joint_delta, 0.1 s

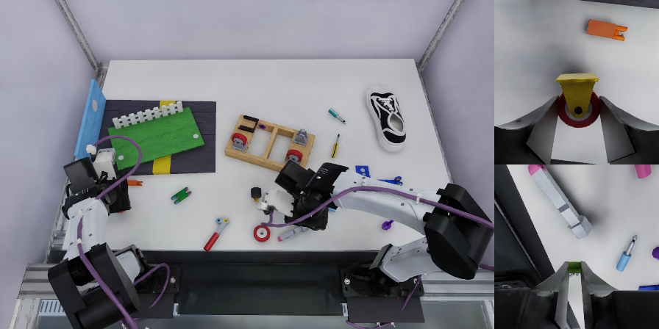R joints 53 81 50 -54 -3 -27, 134 -139 61, 1 11 -99, 99 -16 -1, 13. L joints 27 59 26 -24 11 15, 203 389 42, 55 7 -83, 15 -99 1, 45. Camera -181 12 955, 48 2 -88, 1 -100 -2

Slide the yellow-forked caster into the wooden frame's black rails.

R515564624426519616487 L469537577388459408489
